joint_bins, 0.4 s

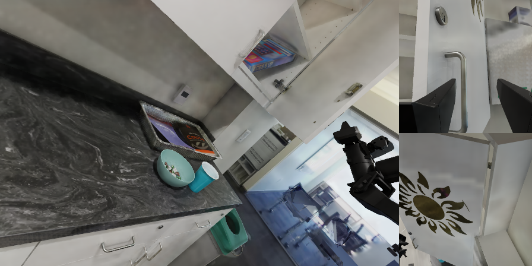R joints -44 69 63 39 -22 16, 311 -208 585, 82 -27 51, -30 -96 -2, 39. Camera 118 584 440, 61 -73 -29, -44 -63 64

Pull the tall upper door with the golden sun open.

120 114 134 109 128 127 199
